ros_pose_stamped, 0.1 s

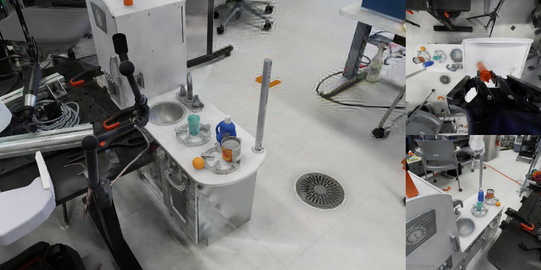R 569 383 467, -2 1 -100, -8 100 1, 34. Camera 85 -890 865, 41 65 -64, 84 -54 0
pose: {position: {x: 0.5693, y: 0.3830, z: 0.4671}, orientation: {x: 0.041, y: -0.999, z: -0.006, w: 0.010}}
gripper: {position: 0.0339}

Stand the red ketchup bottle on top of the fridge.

pose: {position: {x: 0.5778, y: 0.3826, z: 0.4643}, orientation: {x: 0.038, y: -0.999, z: 0.004, w: 0.000}}
gripper: {position: 0.0001}
